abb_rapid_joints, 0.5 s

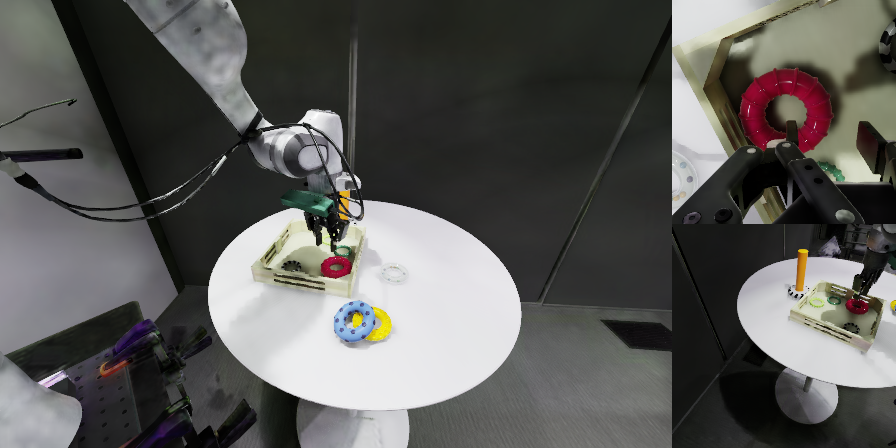R joints 9 29 -5 -116 4 144 -8, 598 38 91, -1 -1 -100, -18 98 -1, 48. Camera 215 -397 477, 61 63 -48, 72 -70 0
MoveAbsJ [9.3,29.2,-5.4,-115.7,4.3,143.9,-8.2], vmax, fine, tool0;
g_MoveTo 47.9;

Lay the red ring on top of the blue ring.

MoveAbsJ [9.3,30.1,-5.3,-114.4,5.2,144.3,-7.8], vmax, fine, tool0;
g_MoveTo 47.8;
